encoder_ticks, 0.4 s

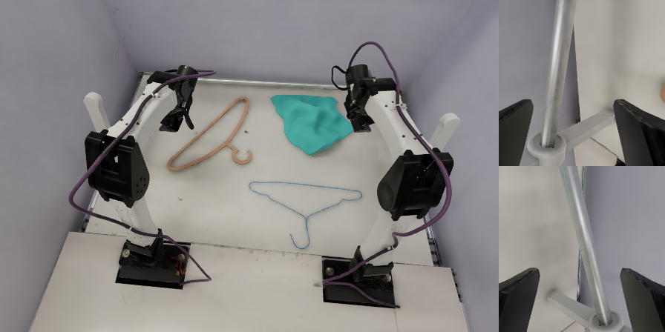R joints 9 112 104 -59 43 -12, 430 -352 203, 40 -63 -67, 6 -71 70, 76. L joints -11 106 94 -63 -44 5, 377 362 187, 30 65 -69, -4 -72 -69, 75. Camera -105 25 856, 46 2 -89, 9 -100 2
2156,3324,3233,1379,2539,1909,76,1923,3251,3123,1326,1545,2104,75

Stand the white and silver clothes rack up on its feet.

2142,3466,3336,1329,2626,1848,75,1952,3405,3242,1286,1456,2174,74
